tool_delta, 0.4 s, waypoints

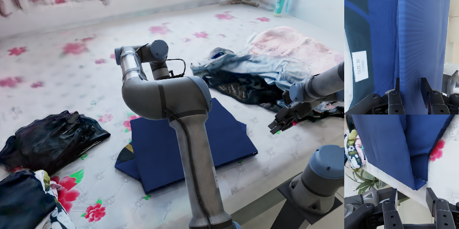R 428 756 770, -78 51 -36, 47 86 21, 43. L 4 755 862, 29 67 -68, 27 -74 -62, 29. Camera 866, 0 66 75, 100 0 0

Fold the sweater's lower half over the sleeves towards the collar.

R500500500500500500499 L499480511500500500506
